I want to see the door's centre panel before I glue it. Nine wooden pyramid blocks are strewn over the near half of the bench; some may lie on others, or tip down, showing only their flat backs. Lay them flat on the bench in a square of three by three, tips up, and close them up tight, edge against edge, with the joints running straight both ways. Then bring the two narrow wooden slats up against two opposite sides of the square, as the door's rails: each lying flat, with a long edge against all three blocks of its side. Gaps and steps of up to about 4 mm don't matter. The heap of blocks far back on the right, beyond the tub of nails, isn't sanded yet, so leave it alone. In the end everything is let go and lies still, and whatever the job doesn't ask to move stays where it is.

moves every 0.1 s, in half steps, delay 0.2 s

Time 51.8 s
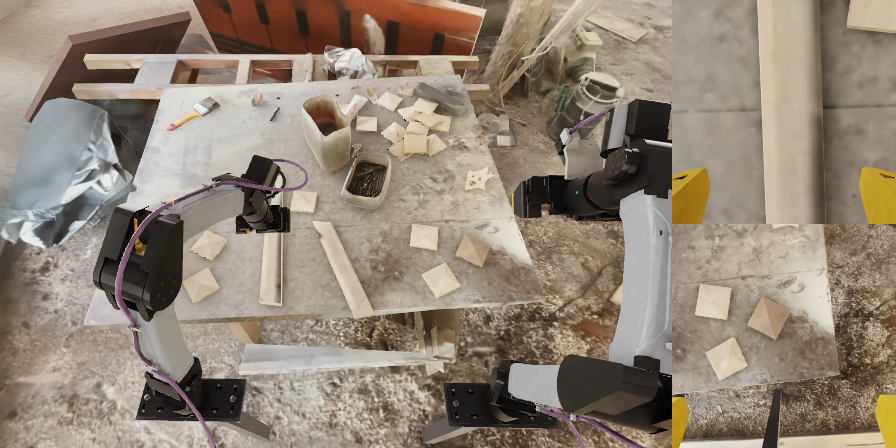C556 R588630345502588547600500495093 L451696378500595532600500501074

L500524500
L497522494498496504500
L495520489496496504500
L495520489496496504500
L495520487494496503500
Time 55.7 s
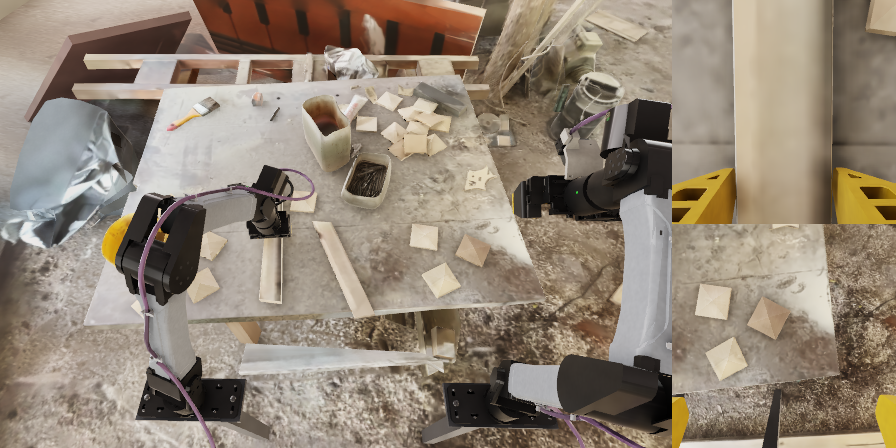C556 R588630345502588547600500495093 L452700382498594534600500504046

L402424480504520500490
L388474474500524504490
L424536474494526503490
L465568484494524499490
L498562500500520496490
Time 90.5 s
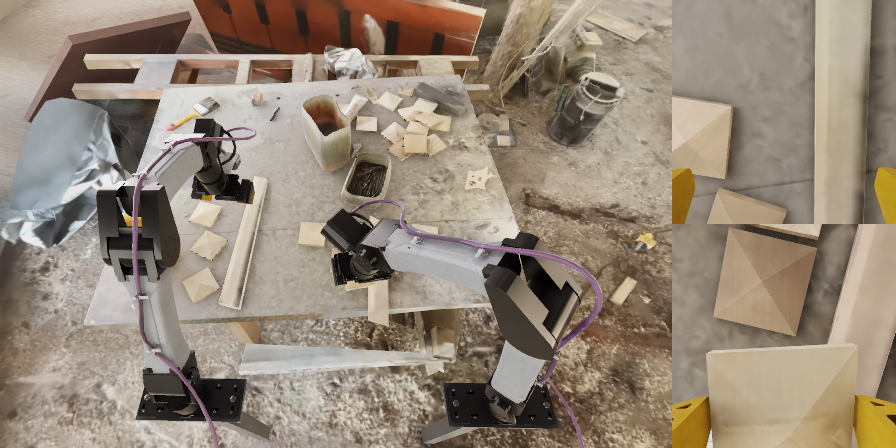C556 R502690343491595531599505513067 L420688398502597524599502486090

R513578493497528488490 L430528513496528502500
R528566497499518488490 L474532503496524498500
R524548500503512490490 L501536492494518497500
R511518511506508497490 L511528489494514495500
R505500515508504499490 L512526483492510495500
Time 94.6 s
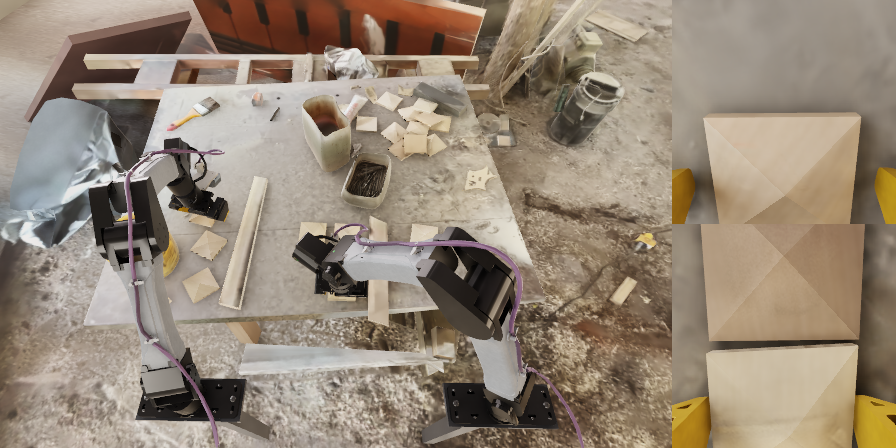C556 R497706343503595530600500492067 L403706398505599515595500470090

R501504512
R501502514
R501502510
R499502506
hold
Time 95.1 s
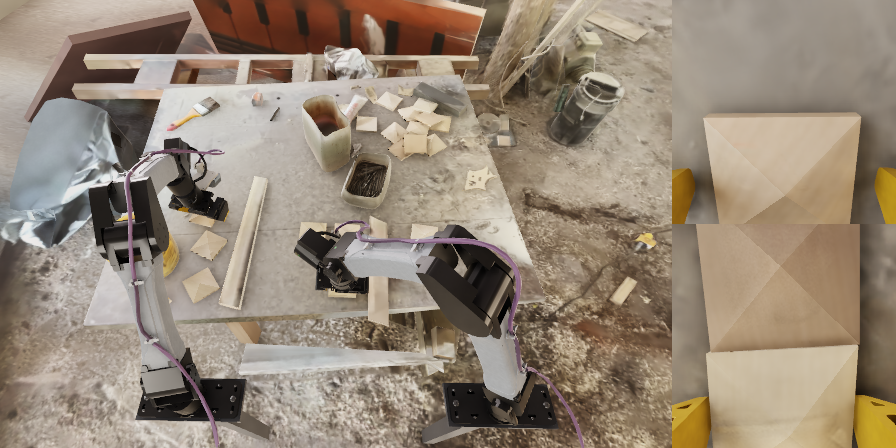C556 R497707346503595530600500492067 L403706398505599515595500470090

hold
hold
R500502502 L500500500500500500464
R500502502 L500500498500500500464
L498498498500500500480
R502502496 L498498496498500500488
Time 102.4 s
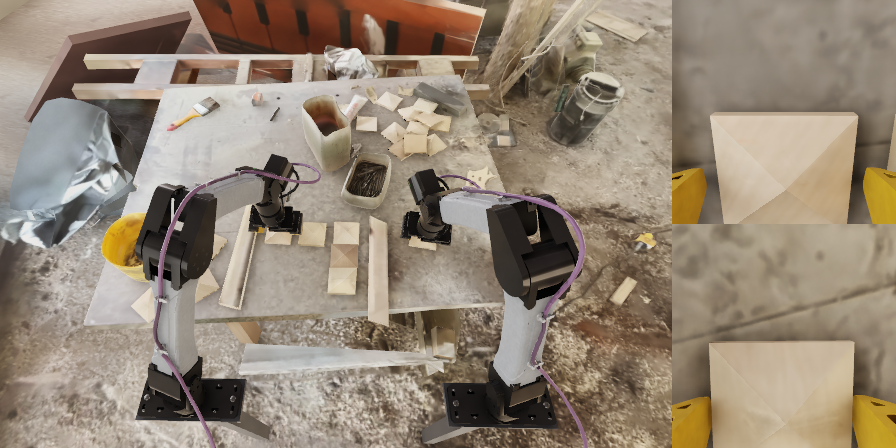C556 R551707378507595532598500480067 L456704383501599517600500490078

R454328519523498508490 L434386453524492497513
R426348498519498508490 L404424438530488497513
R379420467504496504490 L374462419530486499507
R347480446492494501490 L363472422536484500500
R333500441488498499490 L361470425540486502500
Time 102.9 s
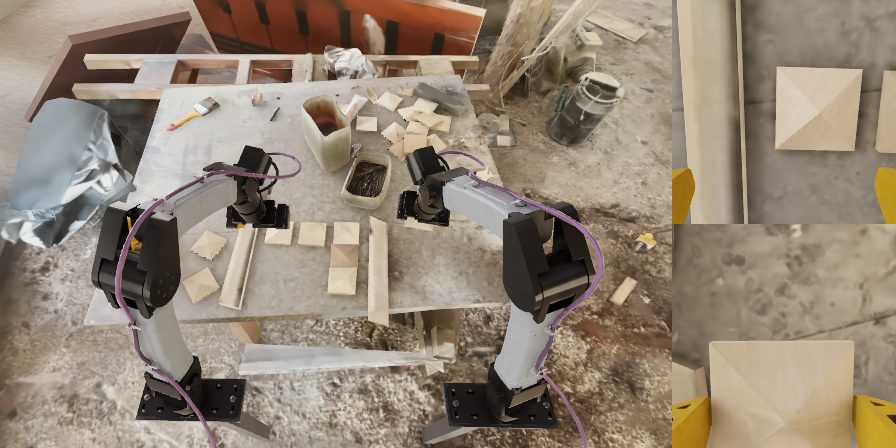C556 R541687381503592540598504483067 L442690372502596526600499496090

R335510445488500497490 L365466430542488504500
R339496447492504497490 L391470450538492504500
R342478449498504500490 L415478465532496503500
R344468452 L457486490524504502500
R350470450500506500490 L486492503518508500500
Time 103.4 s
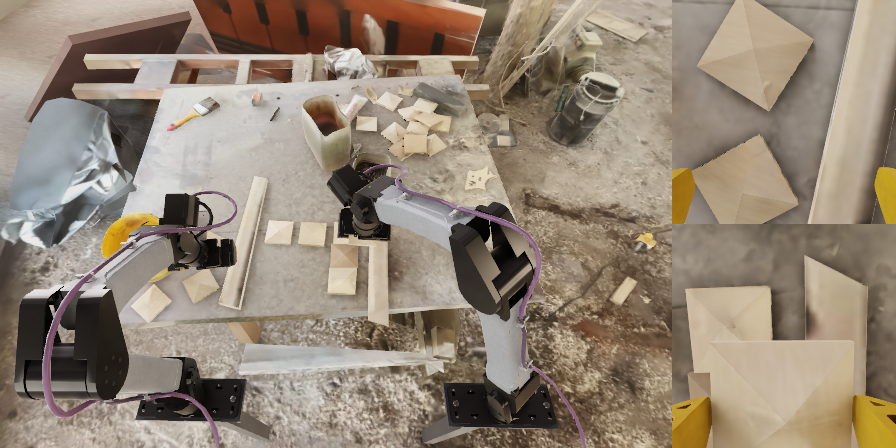C556 R503690370500594535600503493067 L414690352495592540599501511090

R382494460498506498490 L503504510508508499500
R413518465495506493490 L505514509500506498500
R462552478493508491490 L505510511
R491574491495508489490 L503506508
R513564495495508489490 L503494510506502497500
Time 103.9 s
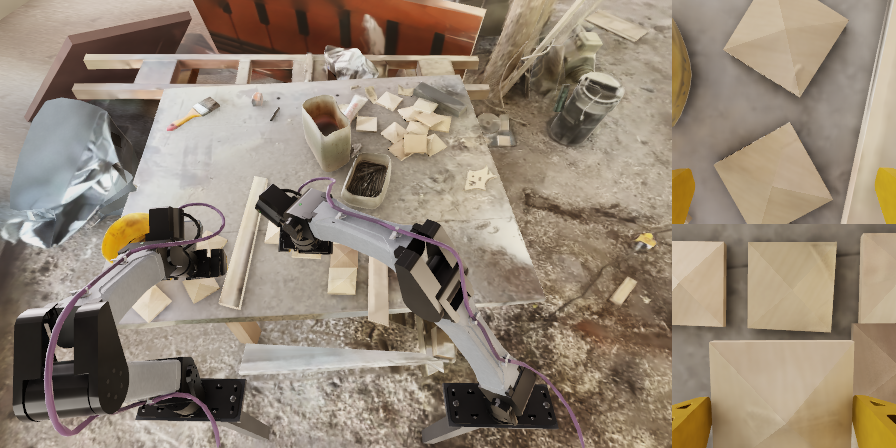C556 R475692363496593536600505496067 L412694350495592540600502508090

R514548497497506492490 L503490512508502497500
R508524501 L505490511508500497500
R506510501 L505490511506500499500
L503490508
R502494502 L503490506
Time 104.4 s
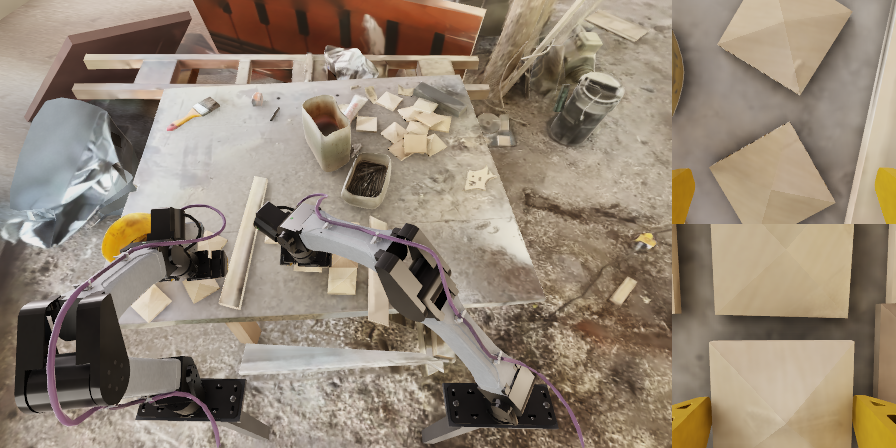C556 R476704361503595531600498494067 L412695350496592539600501508090

R500488504 L503492506
R500486504 L503492506
R502488504 L502492504
R502488504 L500492504
R502488504 L500492502
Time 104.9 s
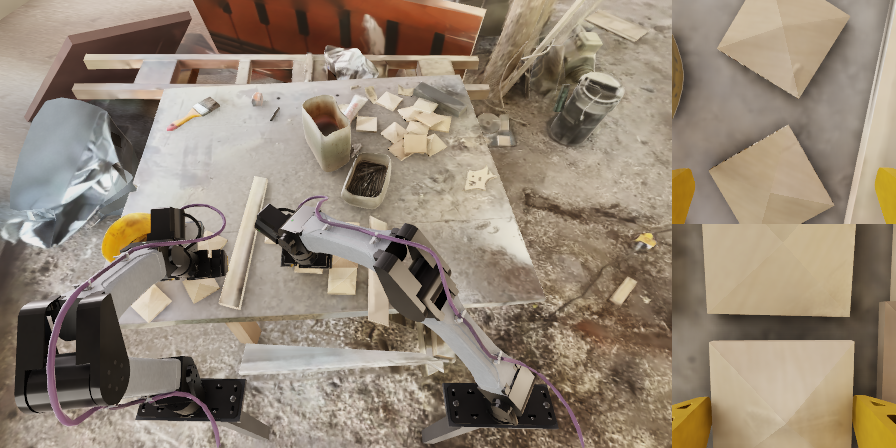C556 R476705360504595531600498494067 L412695351496592540600501508090

R500488502 L500494502
R500488502 L500496502
R498488502
R498490502
R498488502
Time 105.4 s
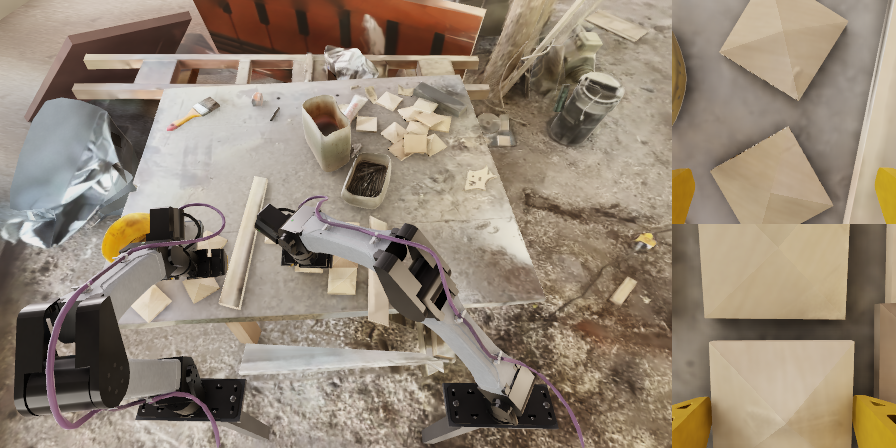C556 R477705361504595532600498492067 L412694351496591541600501508090

R496490502
R496490502
R493494505
R493498507
R493502507
R495508506500498500490
R498512504
R500514504
R500516504
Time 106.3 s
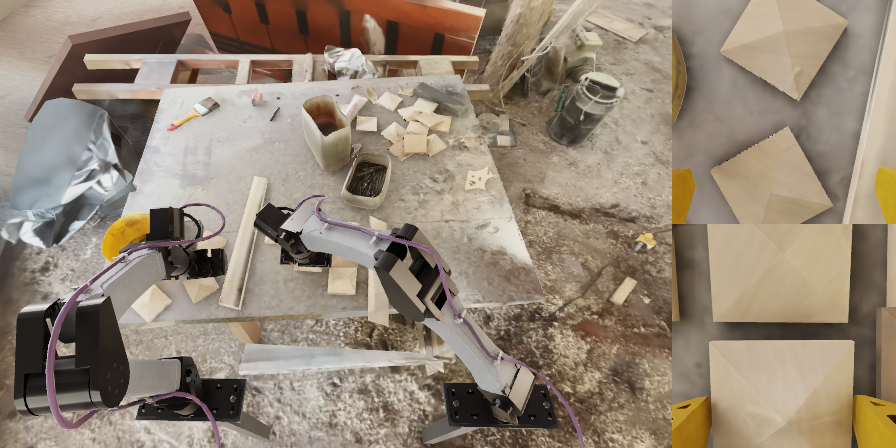C556 R476704362503594533600499492067 L412694351496591541600501508090

R500516504
R500516504
R500516504
R502518502
R502518502
R502518502
R502518502
R502516502
R502508502
R500502502500498500514 L499488506502500500500
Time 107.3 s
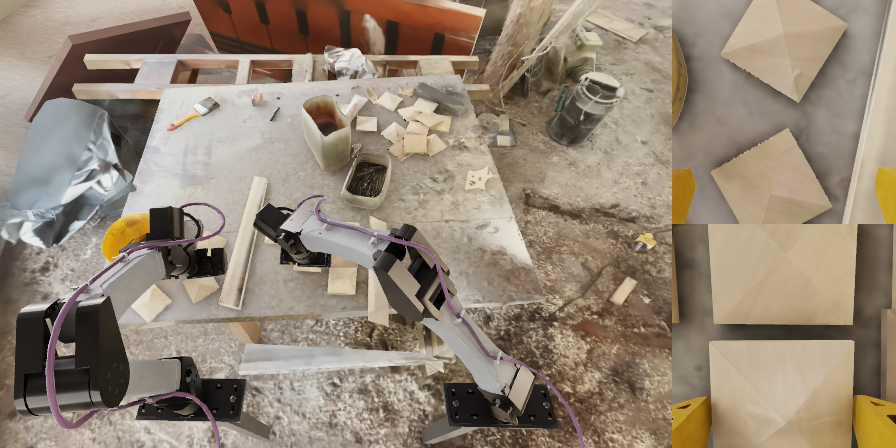C556 R476706362504594533600498492067 L412694351496591541600501508090

R498498502500500500511 L499476514506498501500
R498494500500500500508 L499466532508480501500
R498492500 L499462546510462501500
R494450503502500504500 L498474560508432501500
R487408509505500509500 L489496565504404500500
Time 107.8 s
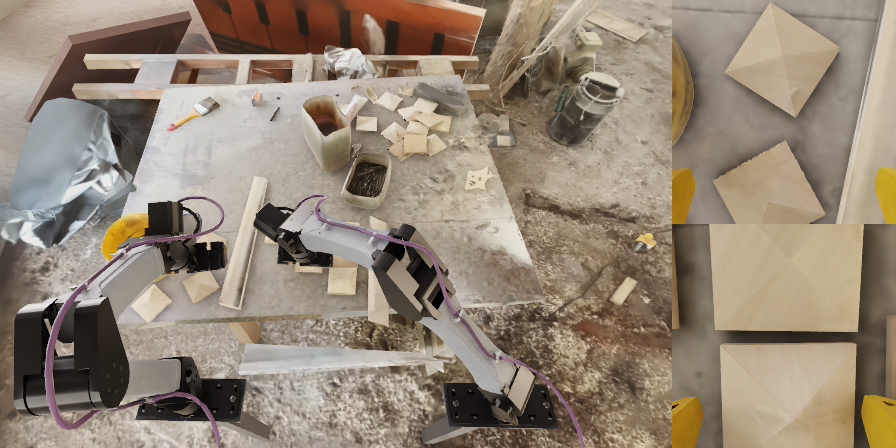C556 R475705363503594533600499493078 L413688356495589546599499513090

R512388497504488504500 L481518562500384500500
R546384483500476498500 L474520560502372502500
R591410471495448489515 L467522549503378506500
R611426473495424489515 L462528538503388508500
R628452471489402489509 L458546514501418510500
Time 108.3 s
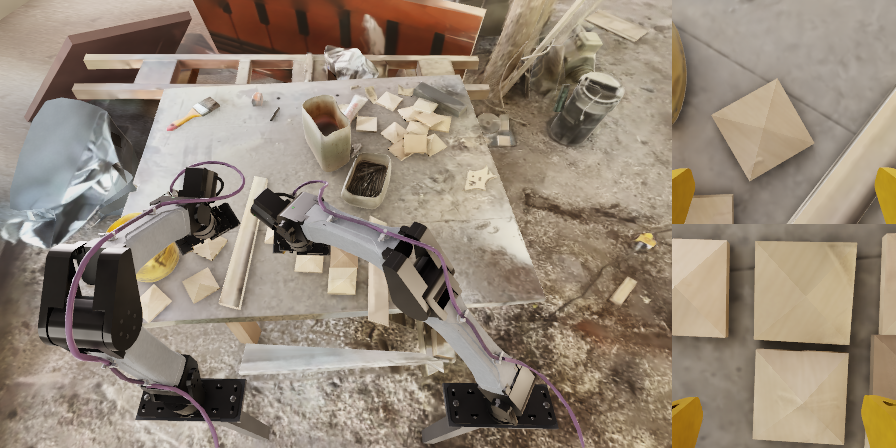C556 R476694364499593536600501499081 L416686372475588541580495560090

R623470473487386489500 L460560498497442510500
R618478470485374488500 L464560476491466511500
R612480465485366490500 L469554473489480511500
R610478463487362493500 L471546467487488511500
R615478460487362493500 L474548455483492512500
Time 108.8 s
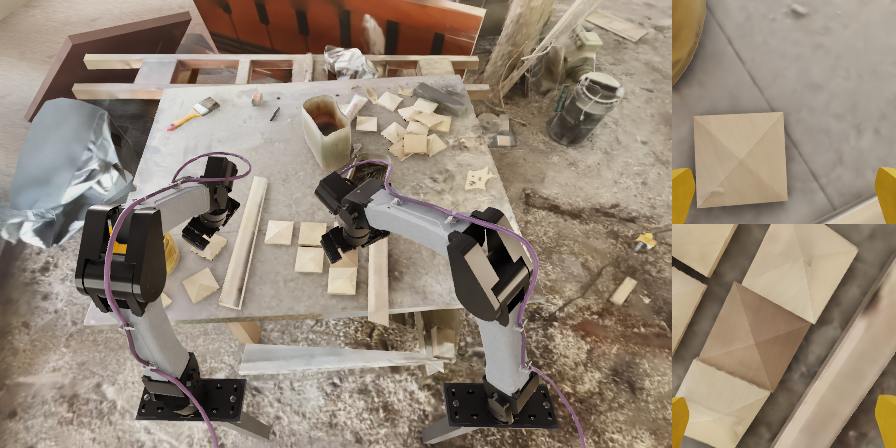C556 R509690361496598522581490558092 L413693379461587530549492587090

R603480458487372493500 L474546455483494512500
R591482455485382492500 L476542461485494512500
R560506448479408494500 L477534469487496513500
R536530441472434495500 L477532471489496513500
R514526443474458499500 L477532473489496513500
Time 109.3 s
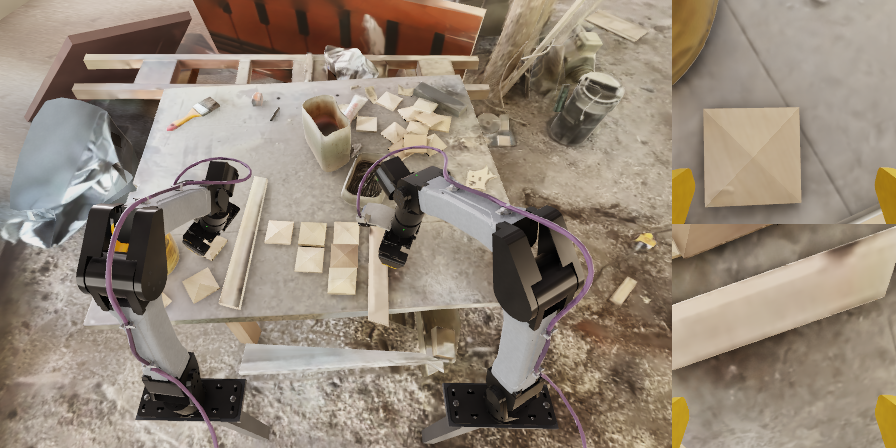C556 R532689361495599512526490596092 L413695376461588527548494588090

R501520448478476502500 L479532474489496511500
R499516454479488504500 L482526478489496509500
R499514456481494504500 L487514487493498505500
R499514456481496504500 L490504495
R498514458481498504500 L494500495
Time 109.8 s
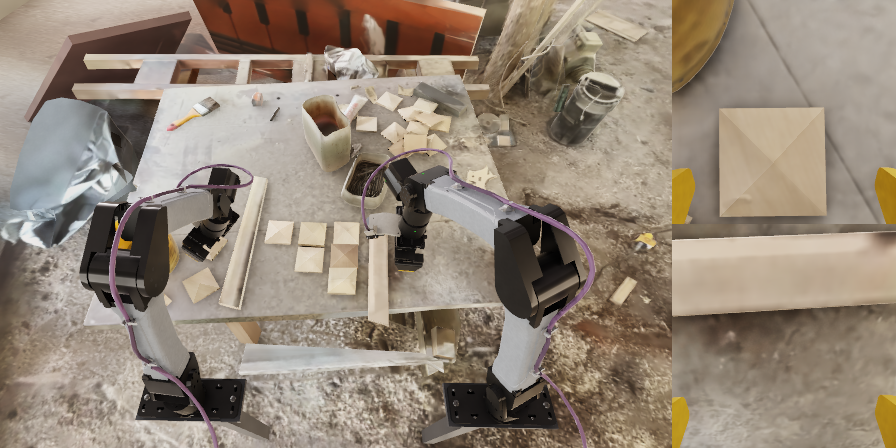C556 R534690360496600508510493599092 L411699374457587523547500588090

R498510462483498504500 L496500498
R497504476489500505500
R497500486494500503500
R499498494
hold
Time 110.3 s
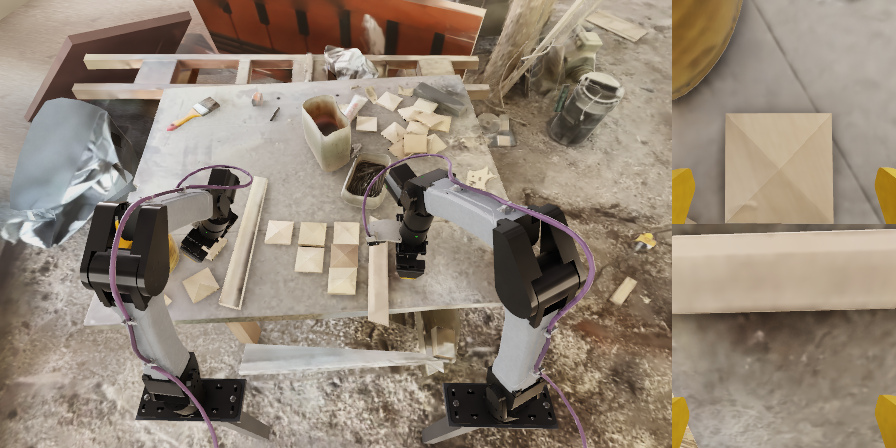C556 R534692354494600499509501600092 L410699373456587522546501589090

hold
R502498502
R502498502
R500498502
R502498504
R502498504
R500498504
R500498502
R500498504 L500512502502500500500
R502498504 L500524504504500500500
R500498502 L498532500502502500500
R500498502 L496532500
R500498502 L496526502
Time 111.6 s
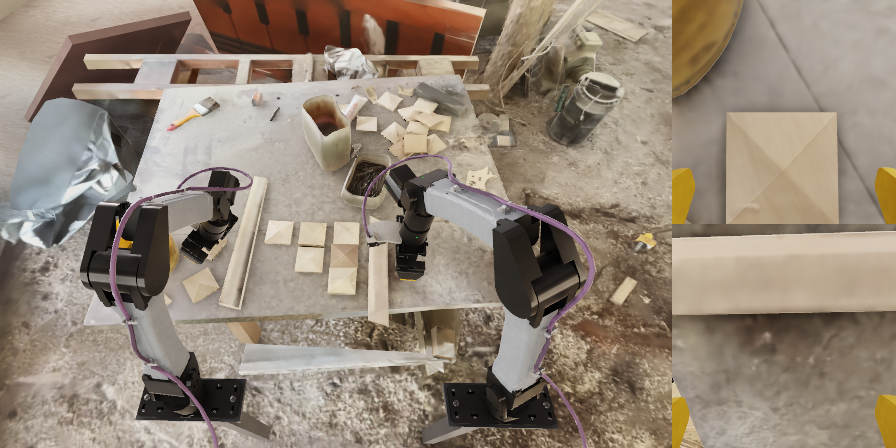C556 R534692354494600498509502600092 L410702372456587522546501589090

R500498502 L497520506
L499516508
R500498502 L501514506
R500498502 L502510504
L502506502
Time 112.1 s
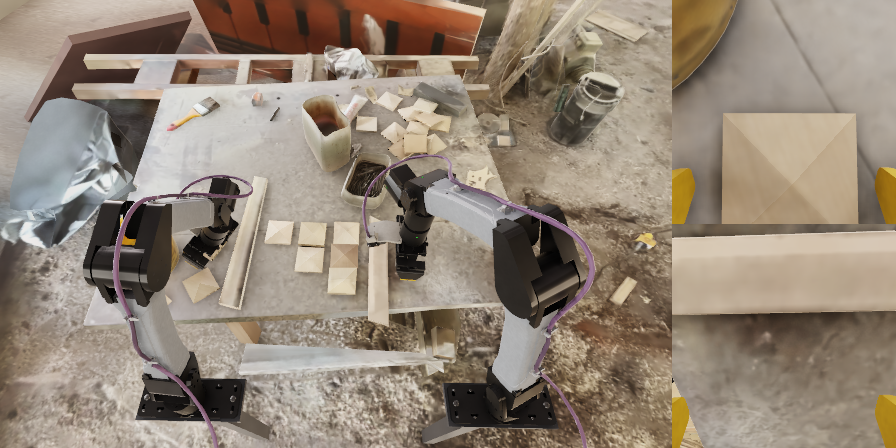C556 R534692354494600498509502600092 L409705372456587523546500589090

L502504502
L502504502
L500504502
hold
hold
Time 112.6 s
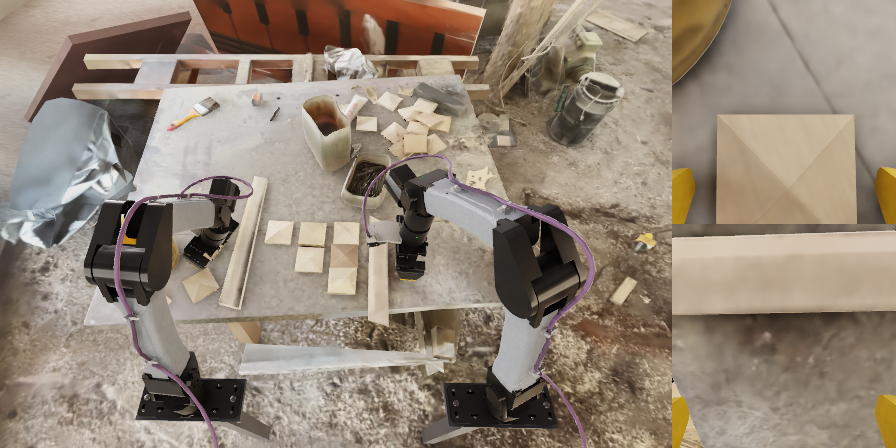C556 R534692354494600498509502600092 L409706372456587523547500588090

hold
L500502500498500500465
L500502500498500500465
L502500500498498498480
L502500498498498498488
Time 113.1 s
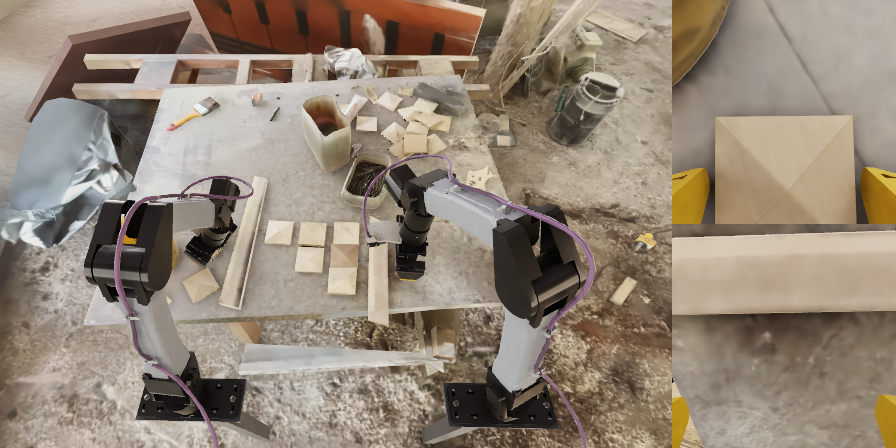C556 R534692354494600498509502600092 L409706373455586524547500588068

L503470510504500498488
L504440521510500497488
L507390527517500496490
L509342531523502496490
L531352507518522498490
L553388477510540501490
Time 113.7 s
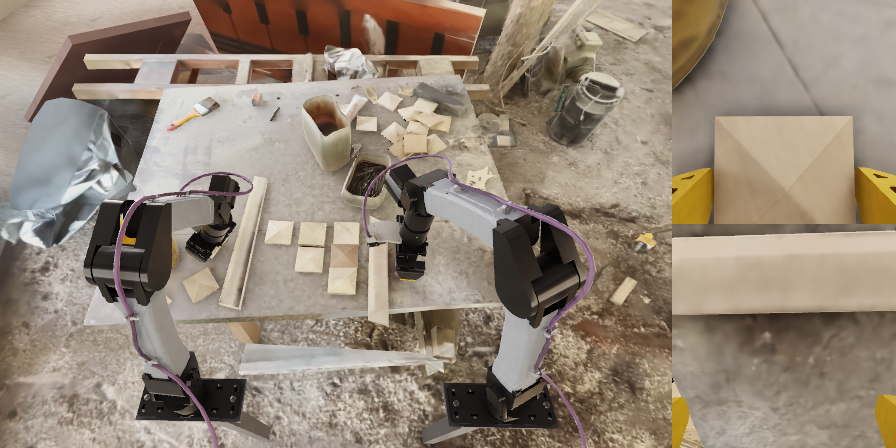C556 R534692354494600498509502600092 L409700375457586525547498588068

L595436460502570504490
L633468457499594506490
L655470464503612506490
L659458476512618503490
L656450486516618500490
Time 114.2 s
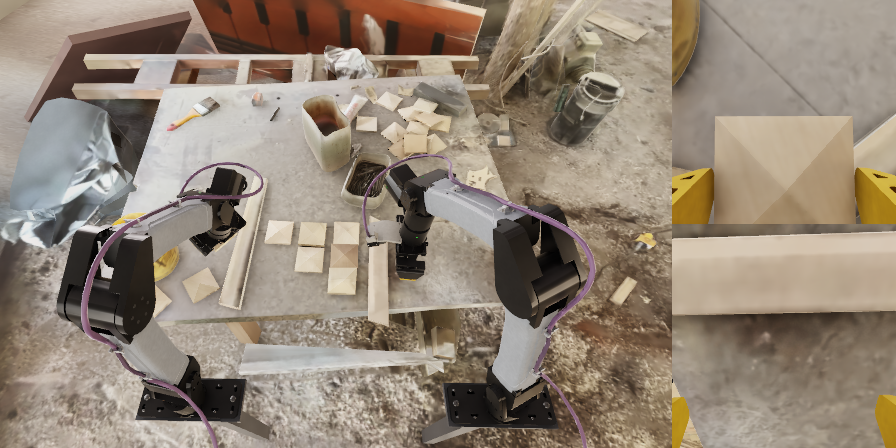C556 R534692354494600499509502600092 L426690368469587540578499562068

L654450490518614498490
L627492497514594497490
L602532503510574497490
L562560502506546499490
L538574500500528500490
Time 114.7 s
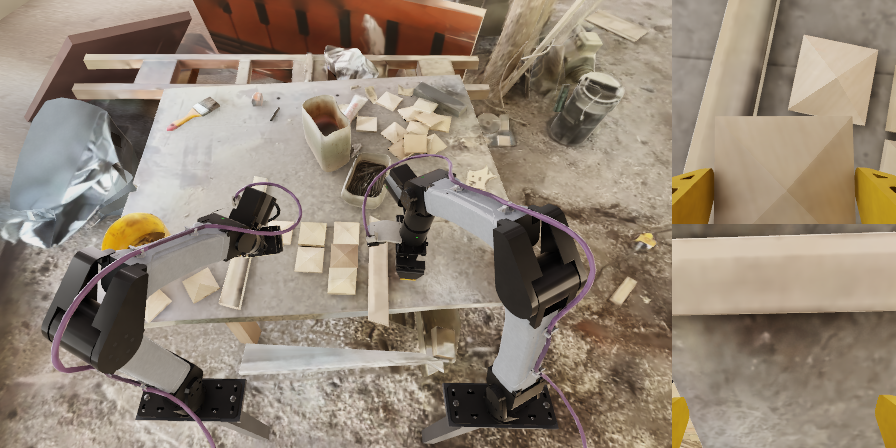C556 R534692354494600499509502600092 L449691363498587550600500504068

L526548501504518498490
L525518509509512495490
L527492515513508491490
L526482517513506491490
L523484512511506493490
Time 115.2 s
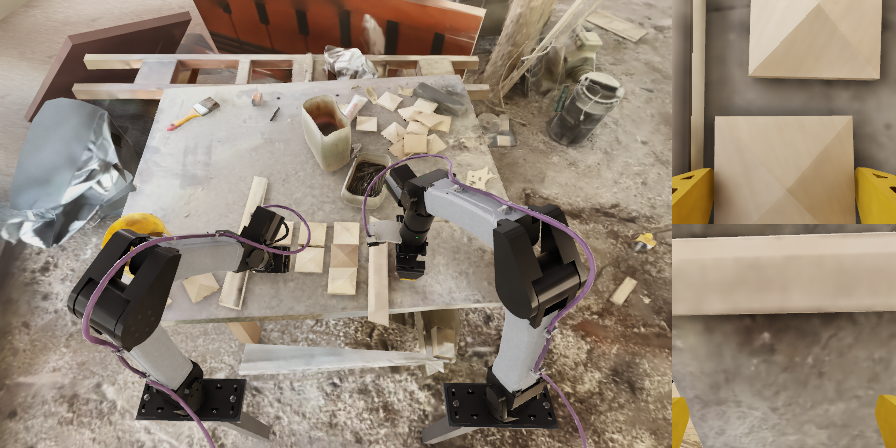C556 R534692354494600499509502600092 L450704361499590545600504494068

L521484508509506493490
L521486506509506493490
L521486506509506495490
L517486506507506495490
L511486507506504497490
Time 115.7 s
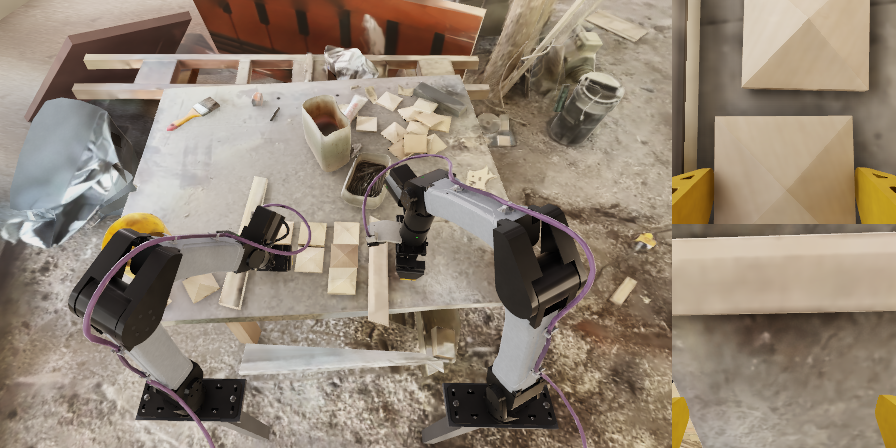C556 R534692354494600499509502600092 L452704362501588547600502493068

L505486507504502496490
L504488504
L502490502
L502490502
L500490502
